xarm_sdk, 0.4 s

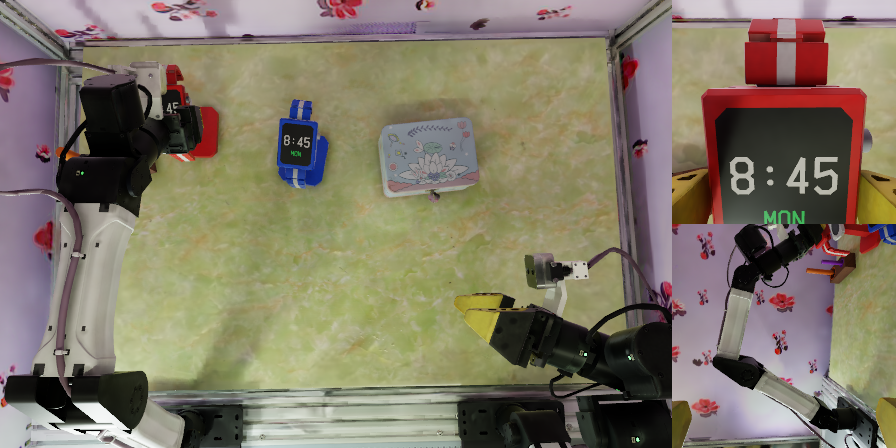R 246 -141 326, 36 92 -13, 6 -16 -98, 93. L 558 294 177, 62 3 -79, 1 -100 -3, 66. Camera 307 20 862, 9 0 -100, -2 -100 0
right.set_servo_cartesian([246.0, -141.2, 325.8, -97.6, -6.8, -20.6])
right.set_gripper_position(848)
left.set_servo_cartesian([557.8, 293.6, 177.0, -178.0, -38.2, -0.6])
left.set_gripper_position(604)

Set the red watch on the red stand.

right.set_servo_cartesian([246.0, -141.2, 325.7, -97.6, -6.7, -20.6])
right.set_gripper_position(847)
left.set_servo_cartesian([570.8, 301.7, 163.1, -179.2, -38.1, -2.6])
left.set_gripper_position(478)
